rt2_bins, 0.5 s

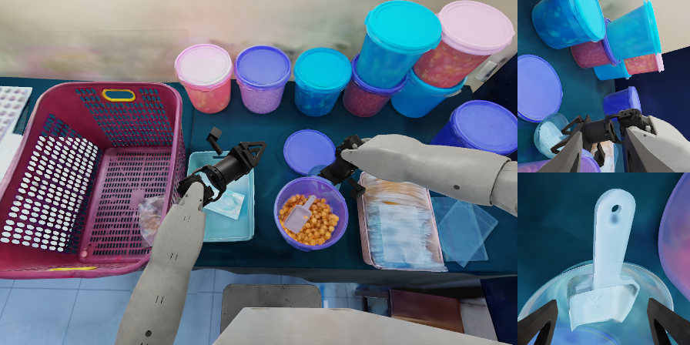R 504 -176 56, -12 14 -98, -59 79 19, 71. L 504 65 305, 69 -68 -25, -8 -41 91, 34. Base. Head 0 66. Camera 166 61 896, 41 1 -91, 1 -100 0

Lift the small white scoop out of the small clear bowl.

0 131 129 119 128 125 128 51 128 128 128 128 128 128 157 128 128 128 128 128
